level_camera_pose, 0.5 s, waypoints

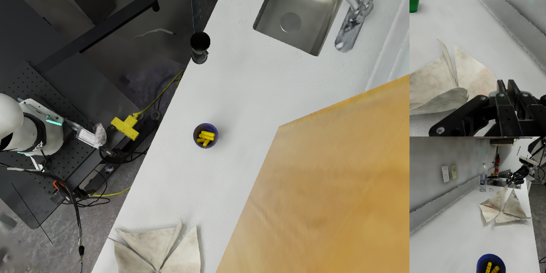R -204 769 -447, 79 44 43, 58 -31 -75, 10. Camera 966, 0 100 7, 100 0 0
R449692138579544543558469425010

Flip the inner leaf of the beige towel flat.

R447696133583525550555471422000
